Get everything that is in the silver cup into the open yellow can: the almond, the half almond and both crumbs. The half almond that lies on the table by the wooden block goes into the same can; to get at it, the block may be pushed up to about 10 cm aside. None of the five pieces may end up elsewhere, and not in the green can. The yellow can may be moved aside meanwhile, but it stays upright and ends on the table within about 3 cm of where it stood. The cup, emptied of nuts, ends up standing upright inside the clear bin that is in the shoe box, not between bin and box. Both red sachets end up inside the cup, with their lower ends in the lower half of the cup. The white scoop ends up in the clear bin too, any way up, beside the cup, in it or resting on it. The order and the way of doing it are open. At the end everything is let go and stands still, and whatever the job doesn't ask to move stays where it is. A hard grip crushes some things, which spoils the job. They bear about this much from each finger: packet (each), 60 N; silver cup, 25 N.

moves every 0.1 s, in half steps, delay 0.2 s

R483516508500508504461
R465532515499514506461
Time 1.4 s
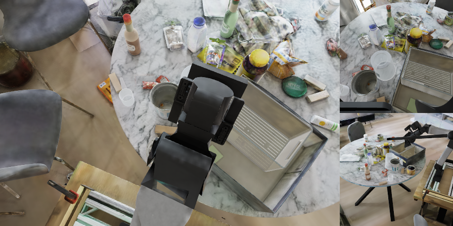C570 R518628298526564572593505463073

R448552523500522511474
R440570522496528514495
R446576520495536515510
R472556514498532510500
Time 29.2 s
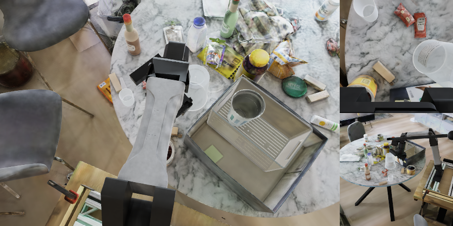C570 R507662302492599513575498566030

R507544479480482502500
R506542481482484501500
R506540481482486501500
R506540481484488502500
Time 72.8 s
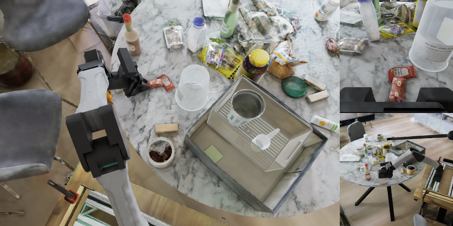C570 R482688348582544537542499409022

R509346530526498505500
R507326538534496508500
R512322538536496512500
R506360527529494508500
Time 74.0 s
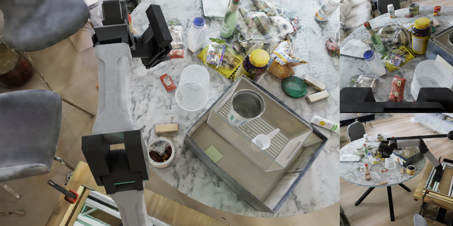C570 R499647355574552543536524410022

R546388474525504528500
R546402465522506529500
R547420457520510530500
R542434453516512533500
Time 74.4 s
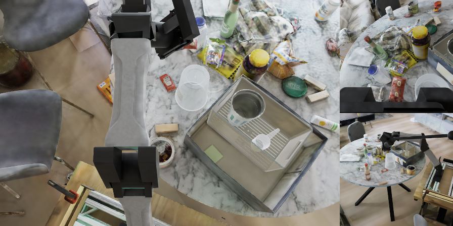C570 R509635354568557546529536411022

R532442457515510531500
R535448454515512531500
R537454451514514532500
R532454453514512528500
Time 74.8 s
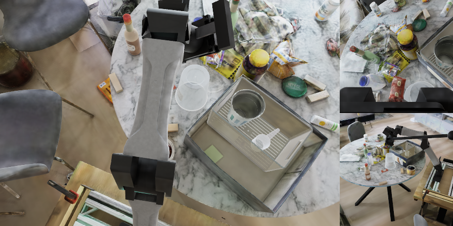C570 R520633347561568541515540410022

R536458452512514527500
R536460452512514527500
R532462457512514527500
R537468455512514527500
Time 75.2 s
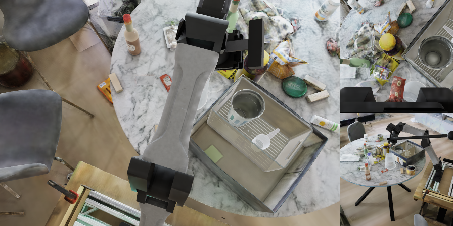C570 R530635339551579534499541409022

R539472456511516524500
R536482461509514524500
R533488464507514523500
R528494471506512520500
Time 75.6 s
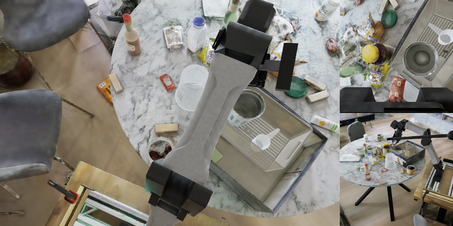C570 R540636330540586530482540410022

R524498480505510518500
R520502489505508513500
R512502497505504509500
R508498501504504506500
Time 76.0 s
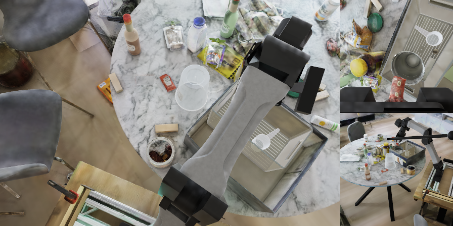C570 R547637323531591528469537412022

R506498502
R506500502501502503500
R507500503
R509500504500502500500
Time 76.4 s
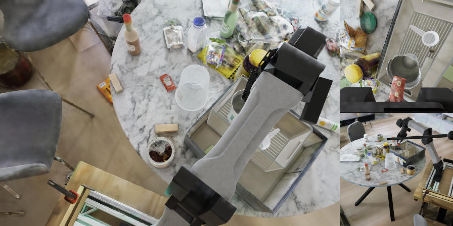C570 R549638321525593528464536414022

R509498504501502498500
R508498506
R504492506
R500490509501500494500
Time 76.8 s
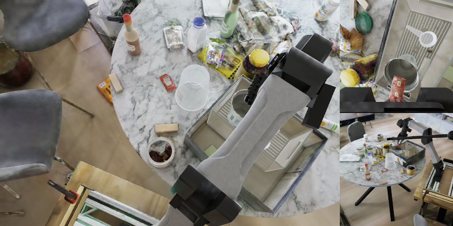C570 R551640319522594527461534414022

R500490511501500494500
R499488513501500492500
R501488513501500492500
R502486512502500490500
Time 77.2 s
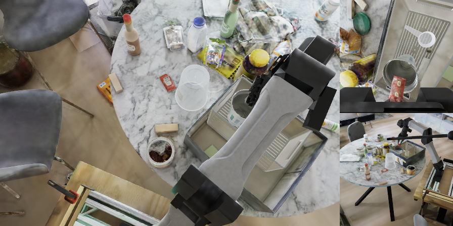C570 R551641319521594527460533414022

R502486510502500490500
R503490508501500492500
R501490507501500494500
R501490507502500494500
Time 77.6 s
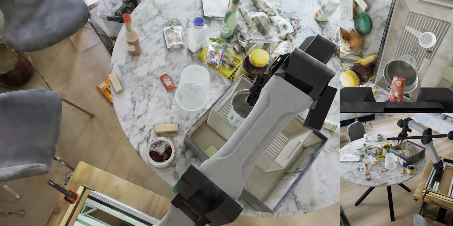C570 R552641319522594527460533415022

R502494505
hold
hold
hold
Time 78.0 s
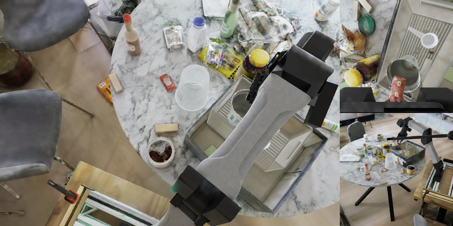C570 R552639320524593528462535415022

hold
R499524502498500504500
R498544504496498509500
R499564506494498513500
R500566509496498514500
R505572513495496515500
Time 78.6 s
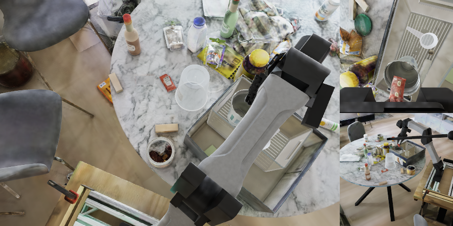C570 R552643320523594525461533414022

R505576513495496517500
R502554510497496512500
R504542506498498510500
R503532503500498509500
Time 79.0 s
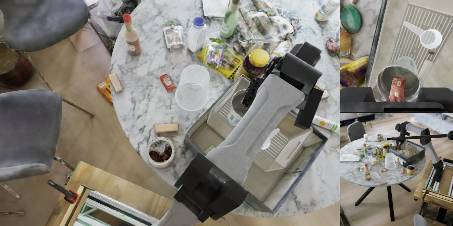C570 R552654322516596522459527413022

R503530503500498509500
R504536502498496510500
R503536499498496510500
R503532499498496510500
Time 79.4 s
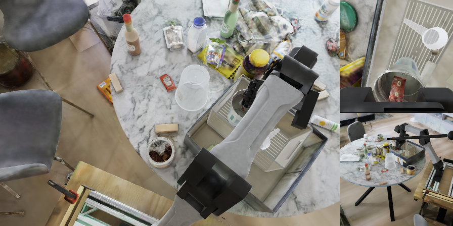C570 R552657323514597522459526413022

R503520499499498506500
R502518501500498504500
R502516501
R502520501
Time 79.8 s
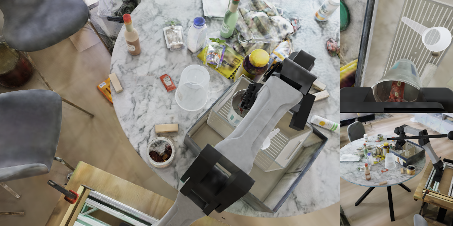C570 R552662323511597520458523412022

R498522499499496506500
R499520497499498506500
R499516497499498506517
R499514497500498504517
